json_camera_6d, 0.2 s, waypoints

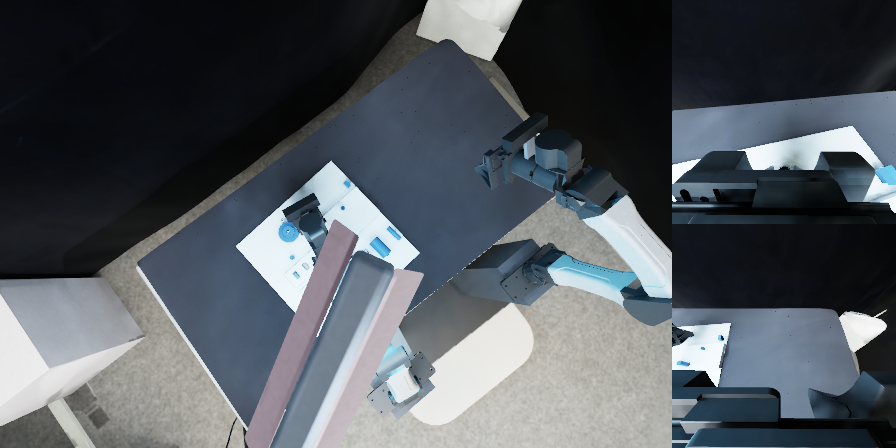R 372 -151 871, -44 -49 75, 80 -60 8, 74. L -98 -40 1062, -43 -66 61, 87 -50 7, 30. Camera 1075, 0 -13 -99
{"right": {"position": [0.372, -0.151, 0.871], "rotation": [-0.409, -0.630, -0.660, 0.797, -0.598, 0.077], "gripper": 0.074}, "left": {"position": [-0.098, -0.040, 1.062], "rotation": [-0.260, -0.558, -0.788, 0.865, -0.497, 0.066], "gripper": 0.030}}

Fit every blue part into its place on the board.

{"right": {"position": [0.372, -0.151, 0.871], "rotation": [-0.409, -0.630, -0.660, 0.798, -0.598, 0.078], "gripper": 0.074}, "left": {"position": [-0.096, -0.040, 1.040], "rotation": [-0.293, -0.617, -0.730, 0.865, -0.496, 0.072], "gripper": 0.036}}
